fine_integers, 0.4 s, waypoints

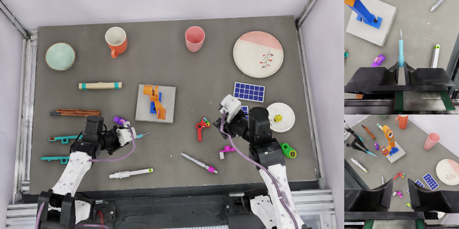R 285 -182 248, 62 61 -50, 70 -71 0, 43. L 261 159 61, 23 -68 -69, -96 -28 -4, 15. Camera -14 -11 1441, 26 -1 -97, -5 -100 0
28489,-18240,24840,-22554,-9286,-12993,4324,26080,15878,6119,20216,-15432,8975,1469

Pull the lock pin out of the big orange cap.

28498,-18243,24829,-22555,-9287,-13000,4372,26120,15291,3625,20081,-15614,8848,0
